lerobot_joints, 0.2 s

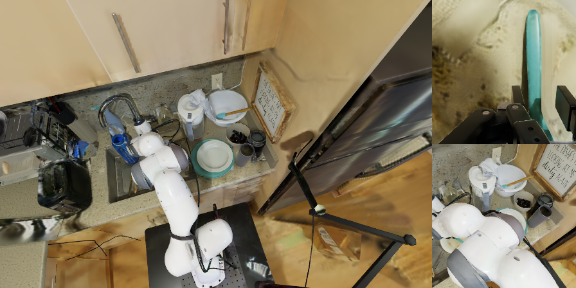R joints 14 58 0 -82 -4 126 -14, 629 140 60, -22 -12 -97, -50 87 0, 34. Camera -70 -39 1309, 49 -14 -86, -28 -96 0
{"j1.pos": 13.8, "j2.pos": 57.9, "j3.pos": -0.2, "j4.pos": -81.6, "j5.pos": -4.5, "j6.pos": 126.5, "j7.pos": -13.7, "grip.pos": 39}

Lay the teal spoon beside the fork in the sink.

{"j1.pos": 13.8, "j2.pos": 58.8, "j3.pos": -0.2, "j4.pos": -82.3, "j5.pos": -4.6, "j6.pos": 128.1, "j7.pos": -13.7, "grip.pos": 39}
